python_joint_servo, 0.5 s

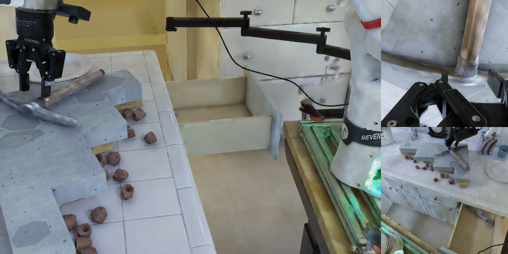R joints 8 30 -18 -88 23 121 -77, 717 -43 130, 13 17 -98, -85 53 -1, 57. Camera 449 866 569, -5 -86 -51, -100 6 0
arm.servo_j([0.137, 0.516, -0.312, -1.539, 0.406, 2.118, -1.346])
arm.gripper.move(0.057)

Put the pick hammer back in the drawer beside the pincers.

arm.servo_j([0.140, 0.516, -0.312, -1.541, 0.397, 2.119, -1.331])
